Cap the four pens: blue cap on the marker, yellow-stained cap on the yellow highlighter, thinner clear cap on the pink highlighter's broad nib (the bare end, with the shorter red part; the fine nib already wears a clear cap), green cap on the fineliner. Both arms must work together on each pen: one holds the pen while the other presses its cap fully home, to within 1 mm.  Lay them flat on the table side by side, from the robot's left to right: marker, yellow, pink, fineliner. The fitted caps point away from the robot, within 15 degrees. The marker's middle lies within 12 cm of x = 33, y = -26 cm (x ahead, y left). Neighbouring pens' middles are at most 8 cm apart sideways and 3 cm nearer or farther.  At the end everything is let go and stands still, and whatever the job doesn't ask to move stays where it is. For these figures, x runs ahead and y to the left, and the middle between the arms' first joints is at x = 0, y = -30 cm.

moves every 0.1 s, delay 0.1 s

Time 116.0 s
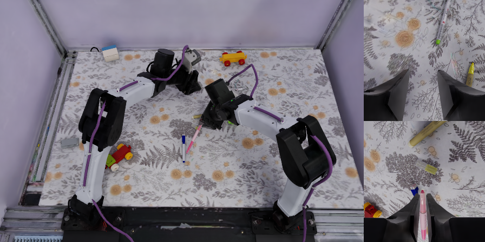C560 R513727377474586543583543465010 L511723420580546539548490413038

R511512494493486486491 L531518526502508502500
R511511493493485486491 L531516526503508502500
R511511494493486486491 L530514524504508501500
R513512493493484485491 L527510520504507501500
R515513493492483483491 L523507515504507500500
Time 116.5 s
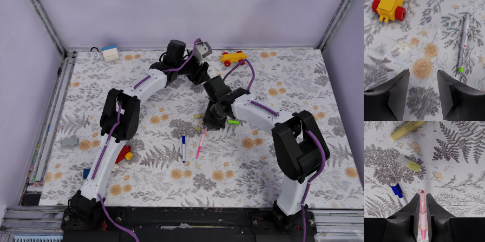C560 R516729374480592534592530474010 L521726433581544538544497410038

R515516494492482481491 L516506505501506501500
R515517494492481480491 L511506497499505501500
R508520497493483482491 L507508490497504502500
R503522500494484484491 L507506489497504501500
R500522501495488487491 L507504491498503501500
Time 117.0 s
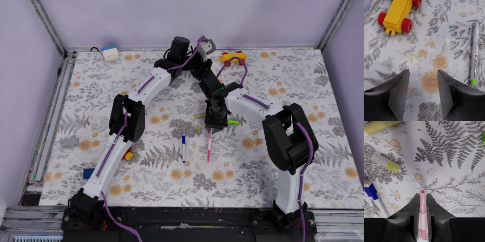C560 R521734373491597523599512488010 L525727439583542538541501409038

R499521499496490490491 L507504491498503500500
R500515497498493493491 L507503492499503500500
R501510498499495495491 L505502495
R500507499499496496491 L502502497
R499507499499497496491 L499502500
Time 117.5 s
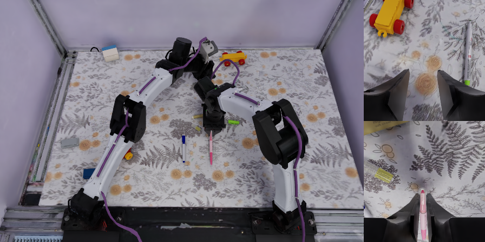C560 R521740373497598518600504497010 L527728437584542535538500408038

R499506499499497496491 L498502501
R499506499499497496491 L498502501
R499506499499497496491 L498502501
R499507499499497497491 L499503500
R501506496498497496517 L499502501
R503502494497498496517
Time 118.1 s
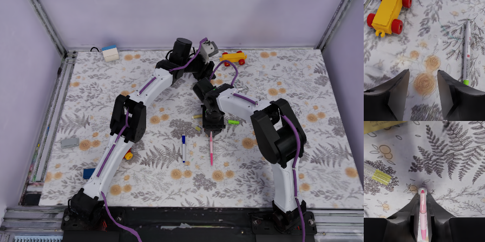C560 R521742372499598517600502498010 L527729437584543534538500407038

R502490497498498498516 L500497501
R501479500499497499500 L501497501
R498469506503492502500 L501498501
R496461511507487505500 L500498501
R500465511509482507500 L500498502
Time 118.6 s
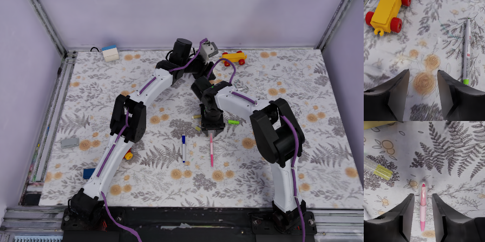C560 R521739372500599516600499502026 L527729436584543534538499407038

R503466512511478510500 L500498501
R506473512511475511522 L500498501
R511483511511474510522 L500498501
R514492511510474509516 L501497502
R512495511510473510500 L501496502
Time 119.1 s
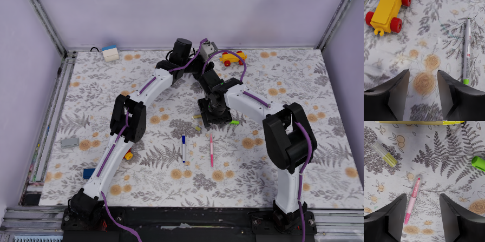C560 R523731375490597524597504526047 L527729436584543534538499407038

R510493512511473511500 L508496498502500499500
R509490513512472512500 L514497494
R506489512512474511500 L523501483501502500500
R504489511511475511500 L531501474500503500500
R502489509510478510500 L535498470500504500500
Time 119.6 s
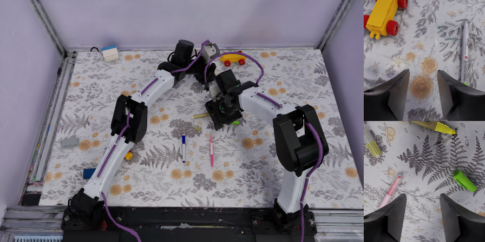C560 R531733378475594525584508554047 L530731434584543532536500407038

R504490508510478510500 L536487470501504499500
R506491507510478511500 L535475474503504497500
R504490506509481510500 L525472483504502497500
R505490507510479511500 L517475490503502497500
R505490507510477511500 L511476497504502497500
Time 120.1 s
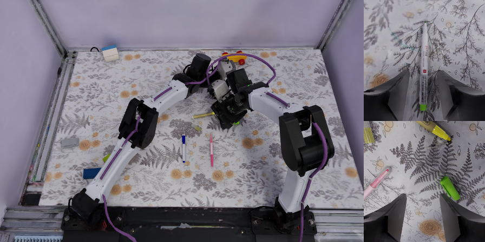C560 R535733381464590524569508572047 L543738420586546523526498404038

R507490507511474512500 L504479504504501497500
R509490507511473512500 L500483510504500496500
R507492506512472512500 L499489509504500497500
R504494505511472512500 L499496508503500497500
R501499503510473512500 L497502507
